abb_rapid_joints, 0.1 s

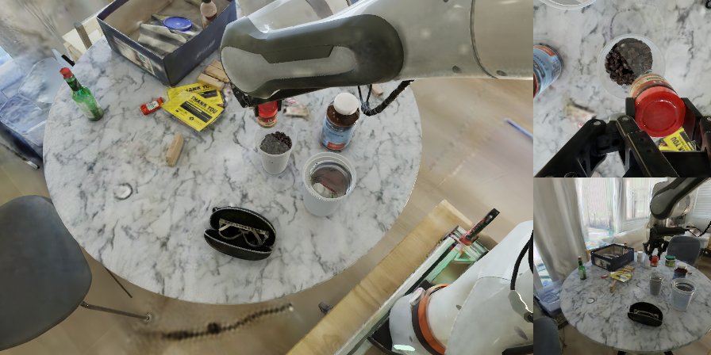R joints 9 -2 -11 -129 -1 128 21, 519 -20 233, 1 0 -100, 40 92 0, 45. Camera 163 288 844, 34 -29 -89, -65 -76 0
MoveAbsJ [9.0,-2.0,-11.1,-129.2,-0.8,128.5,21.2], vmax, fine, tool0;
g_MoveTo 45.3;

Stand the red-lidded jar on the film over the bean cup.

MoveAbsJ [9.4,-1.6,-10.7,-132.9,-0.7,131.7,24.0], vmax, fine, tool0;
g_MoveTo 5.4;
